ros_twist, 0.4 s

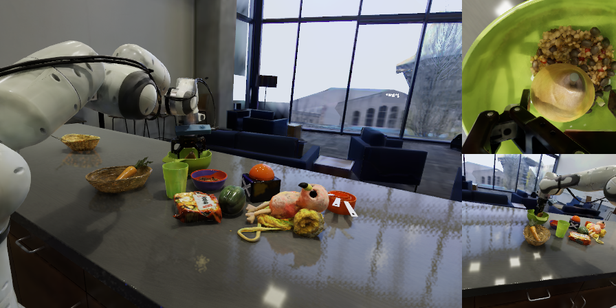R 799 160 56, 10 4 -99, -67 74 -4, 83. Camera -123 -466 387, 88 41 -26, 43 -90 4

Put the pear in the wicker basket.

twist: {linear: {x: 0.001, y: -0.001, z: -0.016}, angular: {x: 0.01, y: 0.01, z: 0.00}}
gripper: {position: 0.084}
